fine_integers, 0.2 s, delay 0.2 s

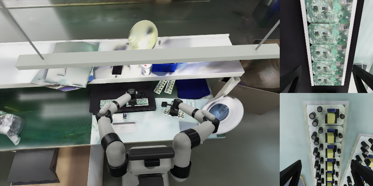R 423 -262 45, 0 -1 -100, 94 -33 0, 73. L 518 74 94, -1 -1 -100, -100 0 1, 79. Camera -114 50 1323, 50 -3 -87, -7 -100 0
42345,-26222,4451,25517,18120,-141,7345,51774,7361,9417,22174,-22130,-13,7852

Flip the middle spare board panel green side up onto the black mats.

42486,-26137,3422,25623,18032,37,7457,51820,7093,9431,22200,-22131,-96,7964
